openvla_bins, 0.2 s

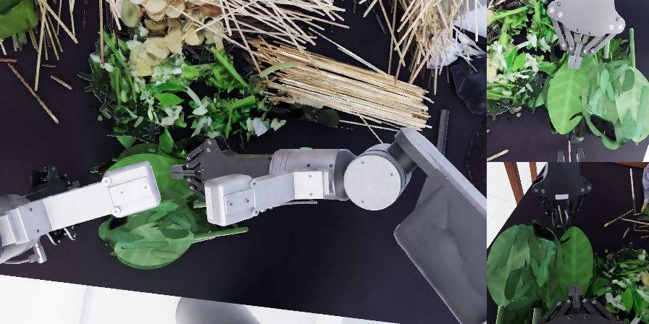R -84 12 648, -89 -1 45, -6 -99 -14, 0. L -214 43 629, 7 -12 99, 29 95 9, 18. Camera 715, 25 1 -97

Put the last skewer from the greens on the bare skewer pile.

128 128 128 128 128 128 0 127 128 130 128 128 128 67
